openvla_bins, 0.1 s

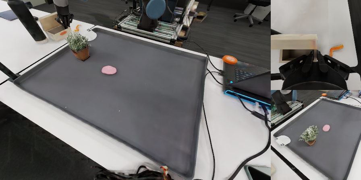R -492 -456 784, -29 44 85, 51 -68 52, 10. Camera 408, 3 -59 -80

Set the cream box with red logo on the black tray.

128 126 125 128 128 128 0
